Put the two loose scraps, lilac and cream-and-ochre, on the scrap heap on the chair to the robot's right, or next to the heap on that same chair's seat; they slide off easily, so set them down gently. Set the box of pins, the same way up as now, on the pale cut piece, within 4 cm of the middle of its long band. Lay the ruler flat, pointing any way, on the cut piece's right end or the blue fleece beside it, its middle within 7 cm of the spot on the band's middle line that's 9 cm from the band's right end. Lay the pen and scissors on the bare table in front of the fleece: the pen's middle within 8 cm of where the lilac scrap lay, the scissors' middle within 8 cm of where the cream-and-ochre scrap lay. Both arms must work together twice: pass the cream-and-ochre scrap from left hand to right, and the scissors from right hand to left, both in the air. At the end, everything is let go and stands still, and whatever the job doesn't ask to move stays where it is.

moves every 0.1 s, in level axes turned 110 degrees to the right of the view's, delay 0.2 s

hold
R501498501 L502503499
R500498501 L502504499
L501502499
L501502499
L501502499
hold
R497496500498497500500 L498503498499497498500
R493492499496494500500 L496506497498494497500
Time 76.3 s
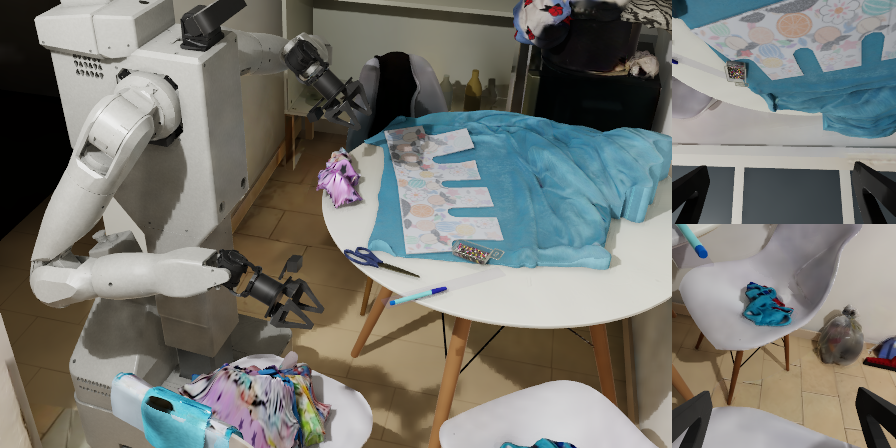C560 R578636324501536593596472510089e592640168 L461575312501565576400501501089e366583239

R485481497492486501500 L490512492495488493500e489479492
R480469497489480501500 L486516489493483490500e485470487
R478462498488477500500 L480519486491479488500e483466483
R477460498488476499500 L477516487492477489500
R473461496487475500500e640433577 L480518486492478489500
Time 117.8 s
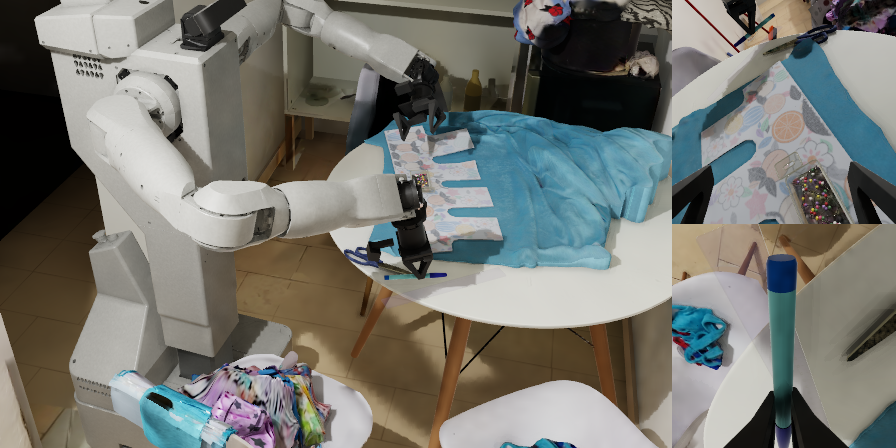C560 R535624369493598520408501461010e627550299 L423599336591538516496548412083e356554222

R447505439497520501491 L496487496512509485500
R447501446498519501491e467530514 L498486497507509487500
R466496470500511501491e478530507 L499493499503506493500
R483499485499505501491e489524502 L500499498504504495500e504531498
R481507476498511499491 L498496495508506489500e512567494
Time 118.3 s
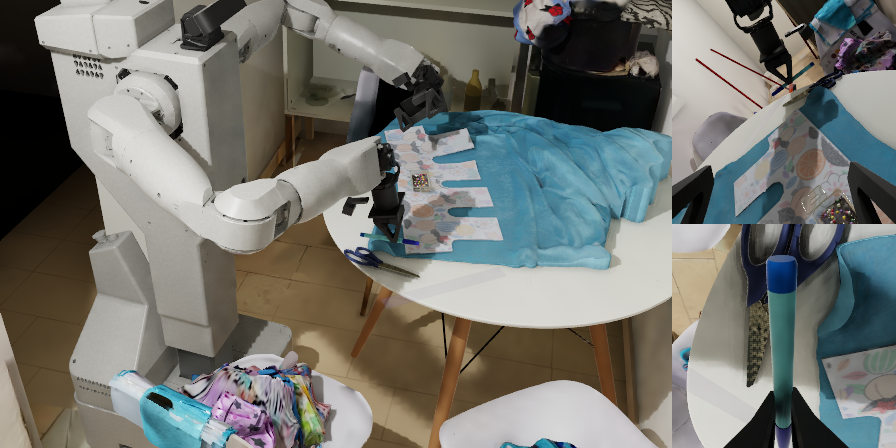C560 R510617345497597522400498495010e616557304 L421592333599515507496563423083e356556225

R466506463499518500491 L497499493508507488500e515575494
R446502453500520501491 L495497491510508485500e518584493
R437502448500517502491 L493497491509507486500e519586491
R441506451499518500491 L489497491509505486500e520587487
R444509454499518501491 L485500489508504487500e520588484
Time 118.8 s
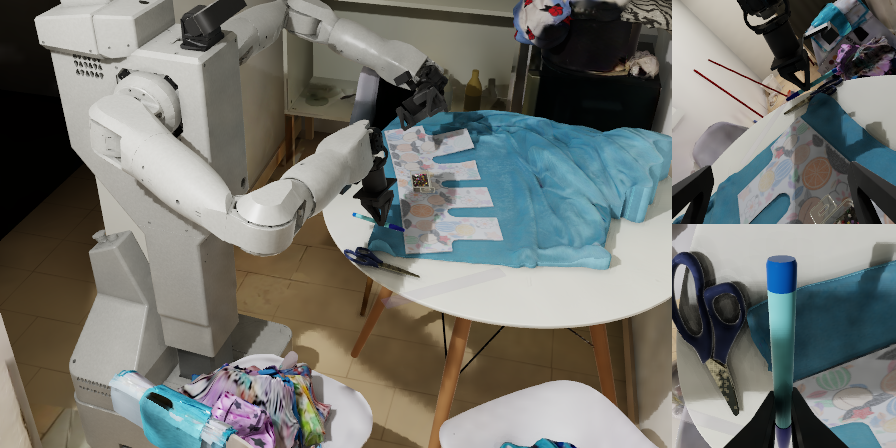C560 R495620331505598521403500526010e601564309 L423589335599512503494566425083e357560227

R443510455500519501491e435495512 L482502488507502487500e521588480
R444512456500518500491e434491510 L478504487506501488500e522588477
R447511457500518499491e434491506 L475505486505500489500e523588475
R451507466501516501491e442495502 L473505485504499489500e523586473
R459510470501513501491e450498499 L471507484504498490500e524585471
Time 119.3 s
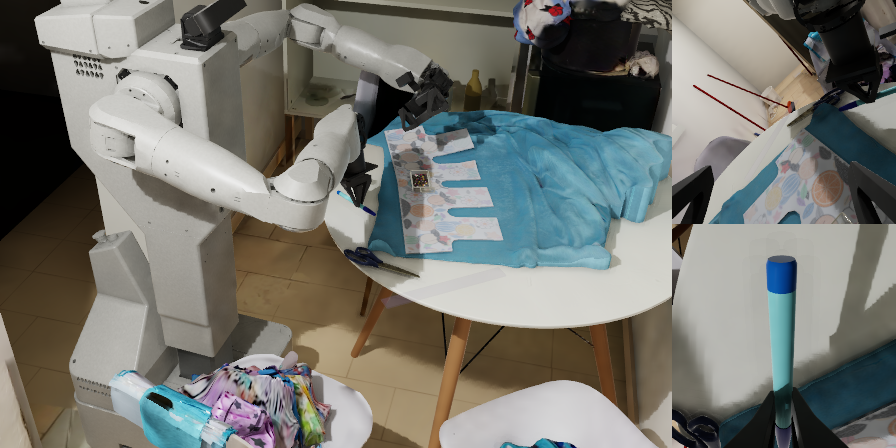C560 R472627310511598517415500553010e575567313 L427588336600510498492568427083e359567230

R475515479500507500491 L469508484503497491500e524582470
R487515489500504500491 L468509484502496492500e524578470
R496517498 L467510484501496493500e523574470
R499519499 L468511484501495494500e523568471
R500514499 L469512484500495495500e522562472
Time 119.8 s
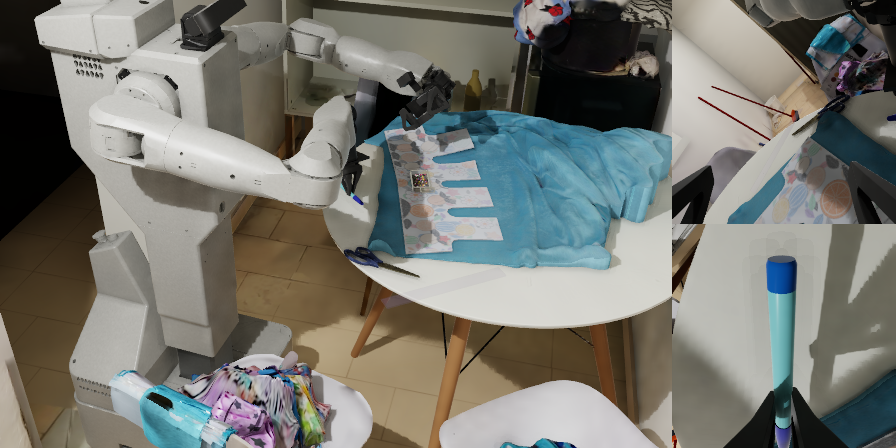C560 R461633302513598516423500564010e559567313 L428586336600505496493571430083e362577230

R499508500e499501500 L472513485499495496500e520555475
R500503500500500500519e499498501 L475513487499496497500e517544478
R499500500500500500519 L480513489498497498500e513533482
R500501499499500500516 L487513491498498498500e509521487
L497511495
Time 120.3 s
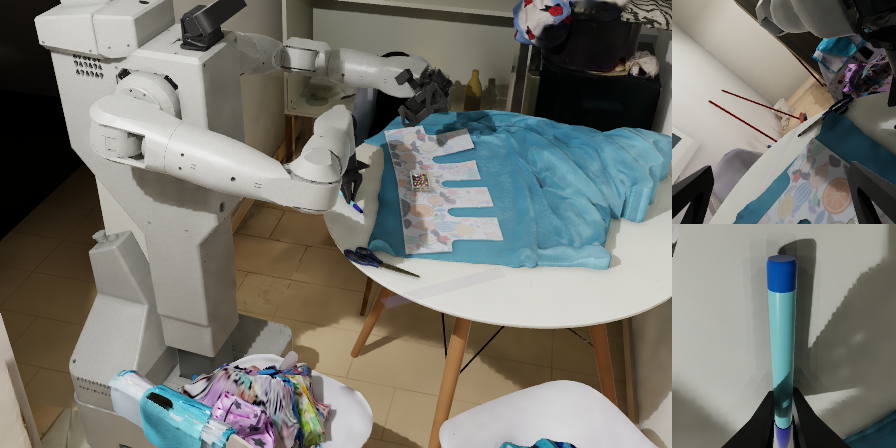C560 R461637302513598516423500564018e559570313 L422586334600502498498572431083e366589227

L503508498
hold
L500496501
L500497500
hold
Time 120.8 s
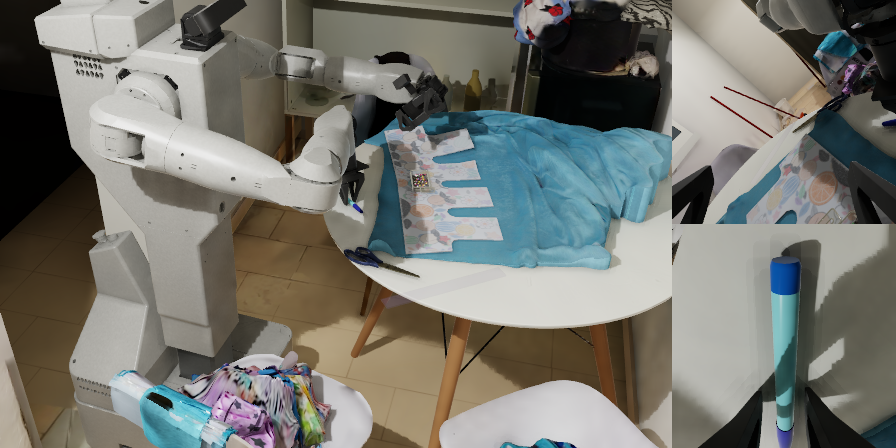C560 R461637302513598516423500564026e559570313 L420591332600500500500570429083e368594224

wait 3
R500495500
R500491500
R501481500
R501473501
R508468507501499500500
